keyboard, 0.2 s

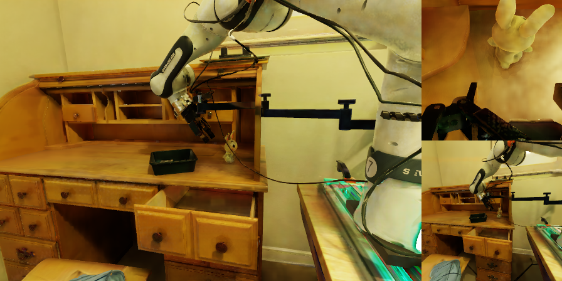R -4 173 865, 58 80 -14, -26 2 -97, 83. Camera 266, 0 20 98, 100 3 0

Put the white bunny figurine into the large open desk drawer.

> d2 f2
